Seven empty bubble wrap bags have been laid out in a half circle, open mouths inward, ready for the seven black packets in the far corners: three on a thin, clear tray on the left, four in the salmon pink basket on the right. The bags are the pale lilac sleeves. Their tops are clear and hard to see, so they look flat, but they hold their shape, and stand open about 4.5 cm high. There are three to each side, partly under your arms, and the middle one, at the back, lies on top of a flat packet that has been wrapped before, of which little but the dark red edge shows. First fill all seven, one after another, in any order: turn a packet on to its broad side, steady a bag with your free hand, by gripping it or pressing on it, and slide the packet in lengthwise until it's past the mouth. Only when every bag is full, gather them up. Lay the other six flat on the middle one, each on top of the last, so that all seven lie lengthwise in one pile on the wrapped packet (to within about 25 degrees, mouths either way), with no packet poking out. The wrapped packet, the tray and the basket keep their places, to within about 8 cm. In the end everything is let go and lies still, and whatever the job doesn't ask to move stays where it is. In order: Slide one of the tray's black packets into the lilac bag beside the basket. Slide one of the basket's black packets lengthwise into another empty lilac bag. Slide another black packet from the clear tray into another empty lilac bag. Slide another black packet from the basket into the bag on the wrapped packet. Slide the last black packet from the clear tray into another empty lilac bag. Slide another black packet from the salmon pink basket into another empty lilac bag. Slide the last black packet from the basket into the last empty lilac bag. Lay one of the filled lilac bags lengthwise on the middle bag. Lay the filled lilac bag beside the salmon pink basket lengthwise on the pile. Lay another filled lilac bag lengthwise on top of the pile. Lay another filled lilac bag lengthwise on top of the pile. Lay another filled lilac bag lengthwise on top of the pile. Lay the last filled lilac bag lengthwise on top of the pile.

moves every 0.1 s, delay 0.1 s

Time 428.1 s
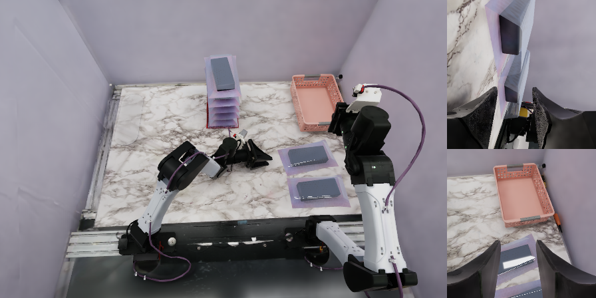C561 R594650365518525595598490484043 L551728364595517526516401505042

R501498498497497506500 L516501499
R502499499497497505500 L515501499
R503499499497498505500 L515503499
R503497499497498505500 L515504499
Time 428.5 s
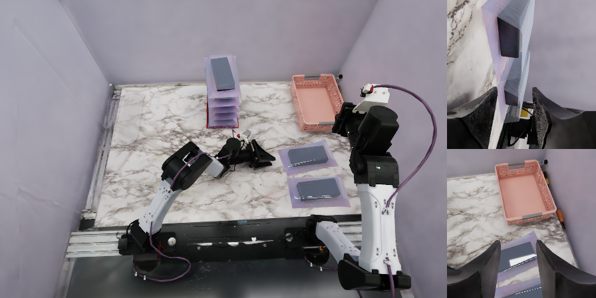C561 R596650364517527595599495484043 L554729365596516525515401504042

R502496500497498505500 L514504499
R500497501497497503500 L511503498
R499500502497497502500 L508502498
R498502503497497502500 L507501497
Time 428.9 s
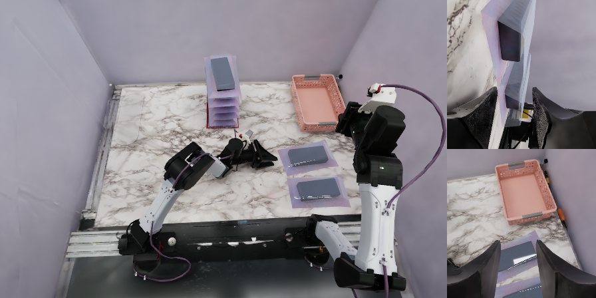C561 R597649363516527595599499483043 L556730365596515525515401504042

R498501503497498501500 L506501497
R499501503497498501500 L506501497
R499501503497499501500 L506501497
R499501502497499501500 L506501497
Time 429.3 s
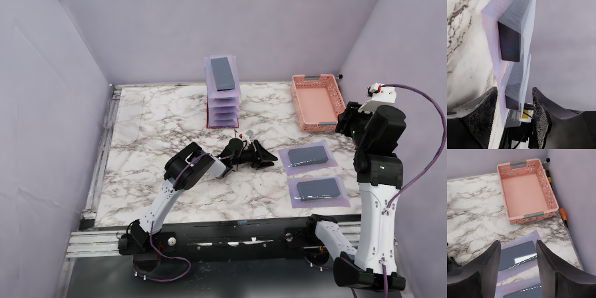C561 R597649363515528595599499485043 L556730365596515525515401504042

L504501498
hold
hold
hold
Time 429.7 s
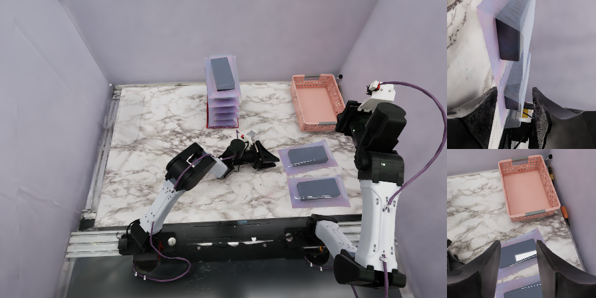C561 R597649364514530594599500486043 L558730364596515524515401503042

hold
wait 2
L509501503
L518501505500501500500
L526500507
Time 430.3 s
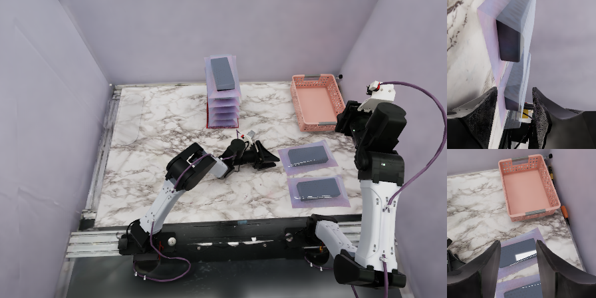C561 R597649364514531594599500486043 L559730365596515524515401503042

L529501505
L528502504499501500500
L528502504
L526500506499499498500
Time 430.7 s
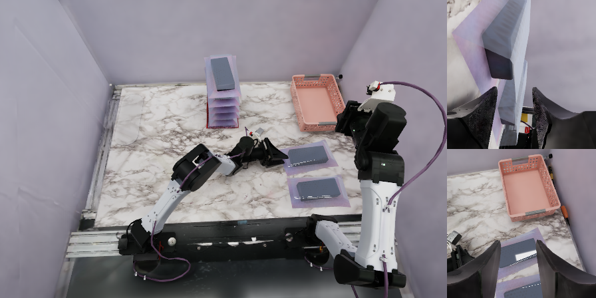C561 R597649364514530594599500486043 L568729367596513523513401502042

L526499506499499497500
L517499505500499497500
L509500502
L502501501499499500460
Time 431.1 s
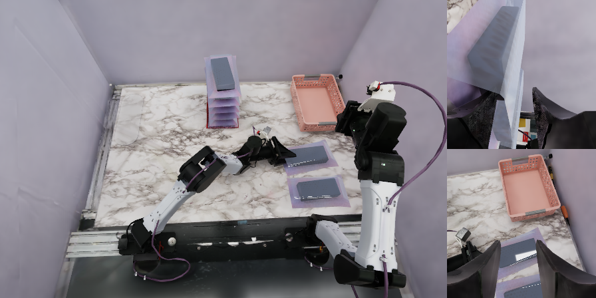C561 R597649364514530594599500486043 L576729369597510523510400501042

L500499500499499500460
L500499501500500500470
L499502500
L499505500
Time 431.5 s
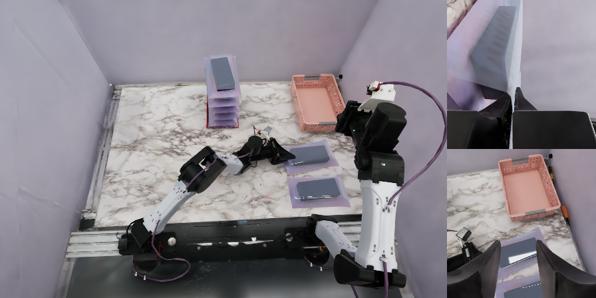C561 R597649364514530594599500486043 L577727369597508523508400501003

L499505498
L499505499
L499505499
L499505499
L496487498501500495498
L493469497502500488498
L491452497503500485498
L491435496504500482498
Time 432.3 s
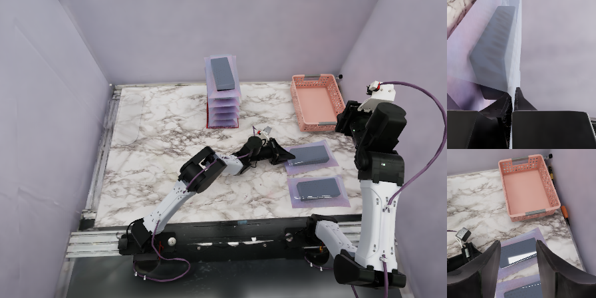C561 R597649364514530594599500486043 L576727369597507524507400501003

L493417497504500483498
L495419499505500484498
L497425500506500485498
L497418500507500485498
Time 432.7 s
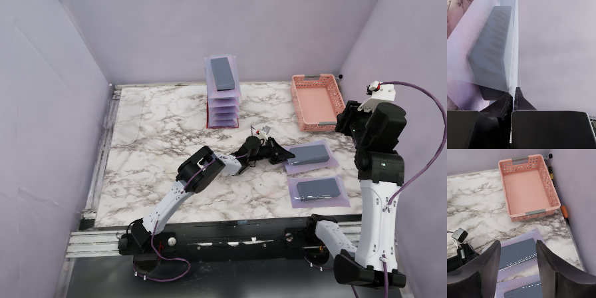C561 R597649364514530594599500486043 L575721368597504524503400504003

L496412499507500487498
L496417499507501488498
L496422499508501487498
L496416498508500486498
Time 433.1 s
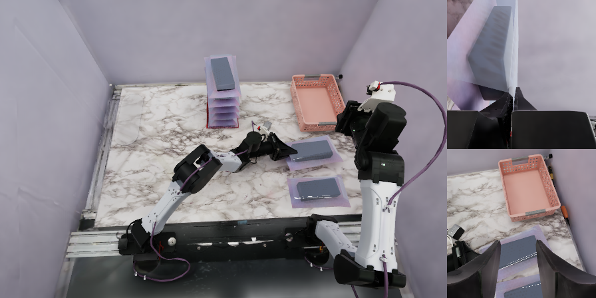C561 R597649364514530594599500486043 L575713368597503524502400504003

L496430499507500488498
L496436500506500488498
L497437499508500487498
L497440499508500486498
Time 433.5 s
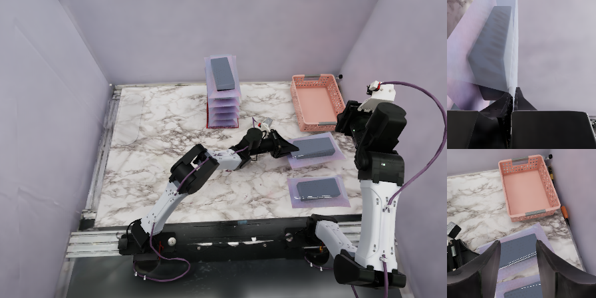C561 R597649364514530594599500486043 L575709368597504524503400505003

L497440499508500486498
L497440499509501486498
L497442499509501486498
L497449499509500488498
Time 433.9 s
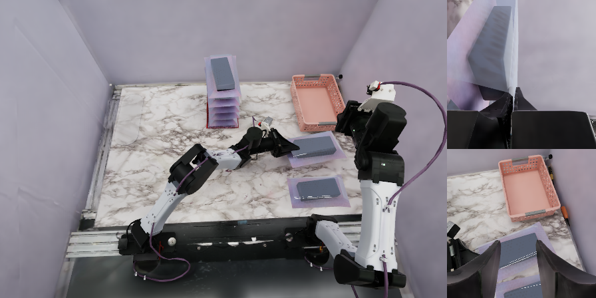C561 R597649364514530594599500486043 L575705368597502524501400505003

L498462501507500490498
L499478501506500493498
L500493502503500496498
L500504501
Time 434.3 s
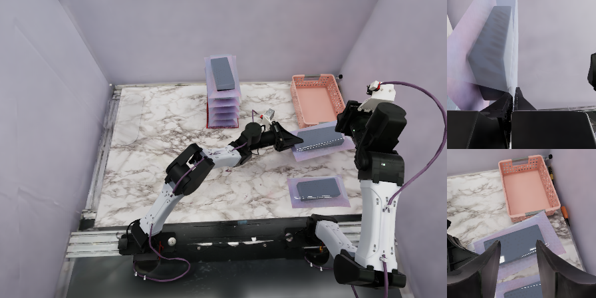C561 R597649364514530594599500486043 L574692368597491524491400498002

L500509502
L500511502
L500512502
L500512502
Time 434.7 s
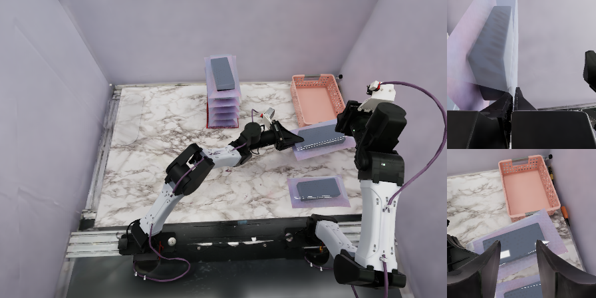C561 R597649364514530594599500486043 L574691368596489524489401496002

L500512502
L500511502
L500511501
L500511501
L500509501
L500506500
L500503500
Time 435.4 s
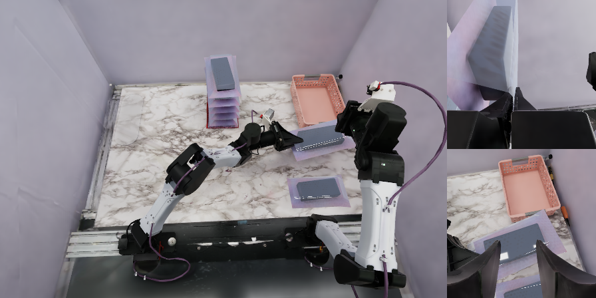C561 R597649364514530594599500486043 L574693368597490524490401497002

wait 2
L493483501500492500498
L487466503500485500498
L479450506500477499498
L475427507502472497498
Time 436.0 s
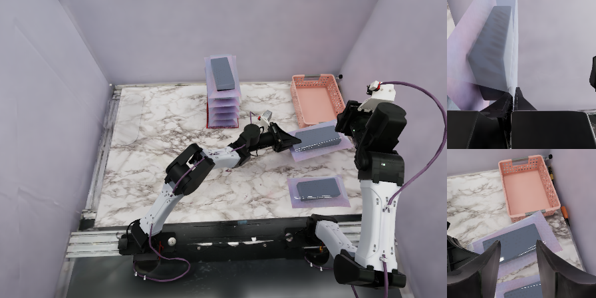C561 R597649364514530594599500486043 L572695369595494529494400500002

L481429505505478495498
L476436509505477496498
L470455514503476499498
L464472521499474502498
